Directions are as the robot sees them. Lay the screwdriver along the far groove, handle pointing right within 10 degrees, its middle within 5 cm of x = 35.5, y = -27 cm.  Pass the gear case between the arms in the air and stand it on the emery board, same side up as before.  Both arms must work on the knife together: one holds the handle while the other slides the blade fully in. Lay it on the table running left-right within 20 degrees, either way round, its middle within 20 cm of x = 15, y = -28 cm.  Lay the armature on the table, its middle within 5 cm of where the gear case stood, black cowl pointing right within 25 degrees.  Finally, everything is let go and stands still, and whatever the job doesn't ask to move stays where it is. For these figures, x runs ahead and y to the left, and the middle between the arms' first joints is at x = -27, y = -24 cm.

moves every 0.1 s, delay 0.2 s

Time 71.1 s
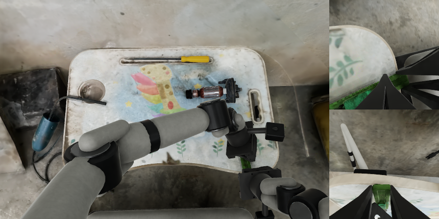C569 R560723288495589544401500487023e605604244 L563719295549576458480463409000e473637276

L497504498
L497504498
L497503498
L498502499
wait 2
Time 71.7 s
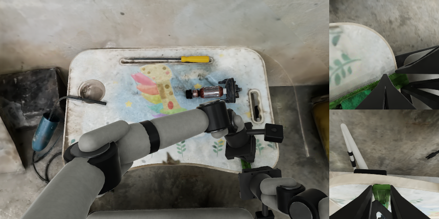C569 R560723288495589544401500487023e605604244 L562720295549577458480463409000e473637276

hold
L500494501
L500489503
R500501500 L498491517
L496494532
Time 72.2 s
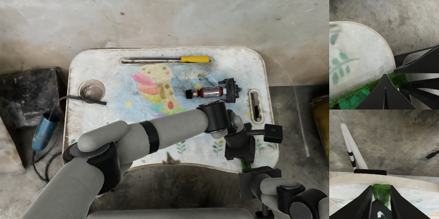C569 R560723288495589544401500487023e605604244 L562720294549576457480462410000e473637276

R500502500 L495498540
L499496535
R498502497 L498498531503499500500
R496503492 L495503523
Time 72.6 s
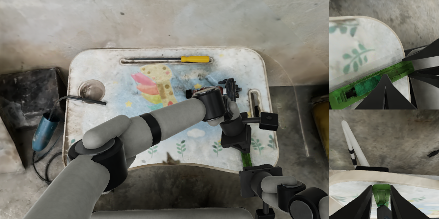C569 R561723290495589546401501488023e605604245 L560719303548575455479460411000e476635277

R496502496 L500505510
R497501498 L506502503
R498501499 L507501499
R498501499 L506502499
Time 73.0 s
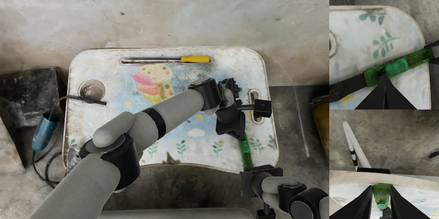C569 R561723289496589545401501488023e605604245 L557721311547578458481463409000e480633277

R498500499 L505503499
R497500499 L505503496
R497500499 L505502493
R497500499 L505502491
